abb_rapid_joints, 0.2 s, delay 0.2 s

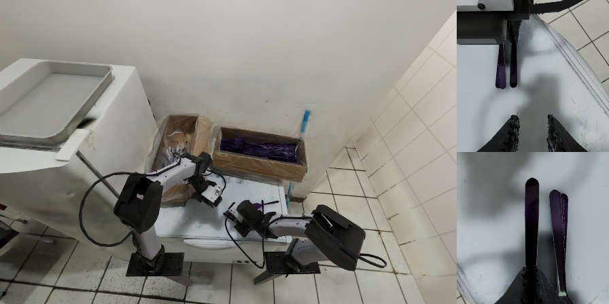R joints 51 81 19 4 -2 1, 167 -56 50, 31 42 -85, 78 -62 -3, 6. L joints -28 102 71 -64 33 101, 215 52 150, -34 -43 -84, -78 62 0, 23. Camera -116 12 940, 62 -3 -79, -1 -100 3
T_ROB_R: MoveAbsJ [51.3,80.6,18.5,4.0,-2.1,0.8], vmax, fine, tool0;
T_ROB_R: g_MoveTo 6.4;
T_ROB_L: MoveAbsJ [-28.1,102.4,70.8,-64.2,32.6,101.3], vmax, fine, tool0;
T_ROB_L: g_MoveTo 23.1;

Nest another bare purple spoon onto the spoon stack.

T_ROB_R: MoveAbsJ [44.6,81.4,18.9,4.0,-6.6,-6.2], vmax, fine, tool0;
T_ROB_R: g_MoveTo 0.0;
T_ROB_L: g_MoveTo 23.9;
